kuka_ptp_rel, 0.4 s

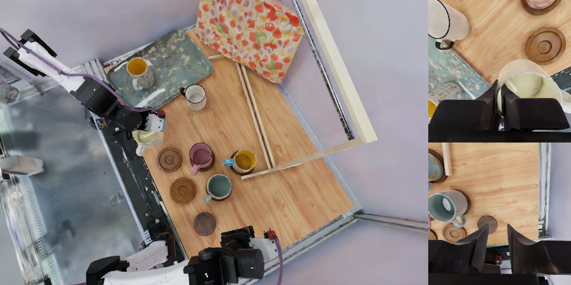R joints -19 71 74 -62 -5 -8, 257 -386 216, 50 -8 -86, -16 -99 0, 35. L joints -61 70 62 -55 -21 -14, 169 110 170, 51 -19 -84, -62 -76 -20, 8. Camera 253 -221 931, 11 20 -97, 89 -46 0

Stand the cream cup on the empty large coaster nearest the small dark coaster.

R: PTP_REL {A1 -0.13, A2 0.07, A3 0.01, A4 0.03, A5 -0.07, A6 -0.06}
R: GRIP(34.2)
L: PTP_REL {A1 -9.66, A2 19.57, A3 12.64, A4 5.61, A5 0.18, A6 -4.05}
L: GRIP(0.0)
